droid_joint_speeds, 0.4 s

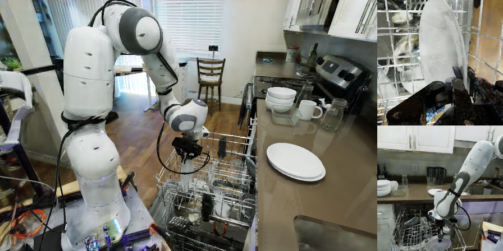R joints 4 14 9 -147 21 154 -44, 407 114 -141, -12 17 -98, -59 78 21, 7. Camera -25 -506 484, 52 71 -48, 81 -59 2

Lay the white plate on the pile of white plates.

[-0.01, -0.53, 0.03, -0.01, -0.10, -0.50, 0.19, 1.00]
